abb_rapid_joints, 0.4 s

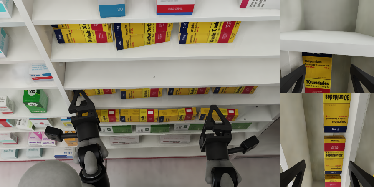R joints 37 36 -29 -109 105 -30 -31, 338 -137 -92, 99 -1 -10, -10 0 -99, 67. L joints 32 30 -18 -105 113 -29 -27, 400 222 -94, 97 20 -11, 11 4 99, 68. Camera 16 70 810, 40 -1 -92, -3 -100 0
T_ROB_R: MoveAbsJ [36.9,35.7,-28.8,-109.4,105.3,-30.3,-30.9], vmax, fine, tool0;
T_ROB_R: g_MoveTo 66.9;
T_ROB_L: MoveAbsJ [31.8,30.2,-18.3,-104.7,112.8,-29.0,-27.3], vmax, fine, tool0;
T_ROB_L: g_MoveTo 67.5;

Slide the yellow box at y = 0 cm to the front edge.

T_ROB_R: MoveAbsJ [36.9,35.4,-28.9,-108.6,105.1,-30.3,-31.4], vmax, fine, tool0;
T_ROB_R: g_MoveTo 67.6;
T_ROB_L: MoveAbsJ [35.8,32.9,-17.6,-108.6,112.6,-29.9,-28.2], vmax, fine, tool0;
T_ROB_L: g_MoveTo 72.5;
